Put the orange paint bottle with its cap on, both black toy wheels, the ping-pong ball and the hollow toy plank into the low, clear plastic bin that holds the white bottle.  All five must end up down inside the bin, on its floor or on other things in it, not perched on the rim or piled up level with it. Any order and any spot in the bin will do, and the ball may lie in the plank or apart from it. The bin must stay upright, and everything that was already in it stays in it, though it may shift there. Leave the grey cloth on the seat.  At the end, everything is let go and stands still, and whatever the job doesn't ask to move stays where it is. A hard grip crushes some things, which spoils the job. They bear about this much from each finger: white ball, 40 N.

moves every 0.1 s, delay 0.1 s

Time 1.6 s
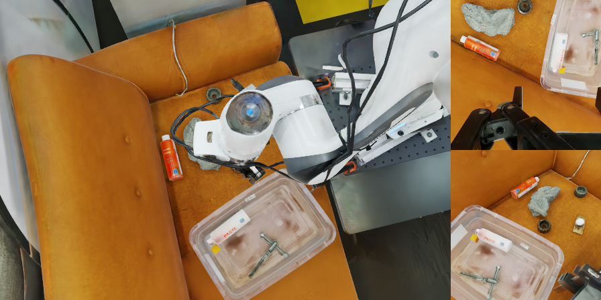C578 R506745295496600496569500428073e601616336

R478545513505480502489
R477545512505480502500
R476545512505480503500
R475545512505480503500
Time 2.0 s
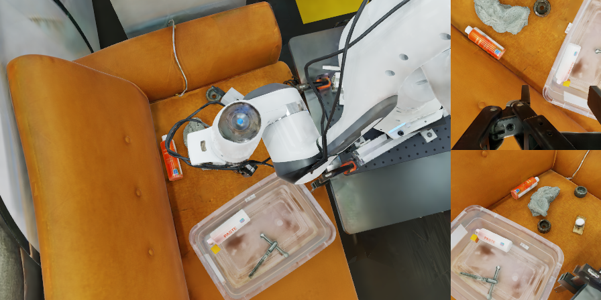C578 R502759299494600500581505442060e589619332

R475546512505480503500
R475546512505480503500
R475546511505479503500
R475546511504479504500
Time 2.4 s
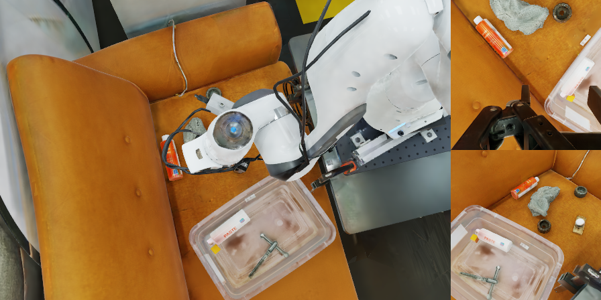C578 R496772302491599504591510459060e577624329

R475547511504480504500
R476547512504480504500
R476547511504481504500
R476547510504481504500
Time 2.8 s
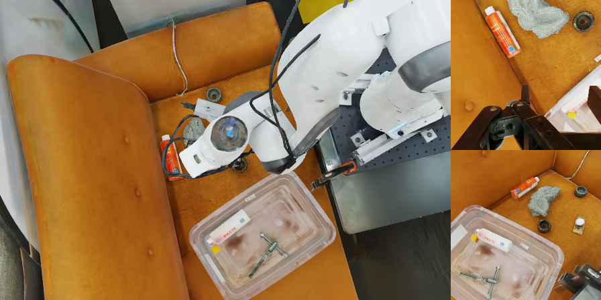C578 R491785305486599505596515477060e565632326

R476547509504481504500
R475547508503481504500
R475548508503481504500
R475548509503482505500
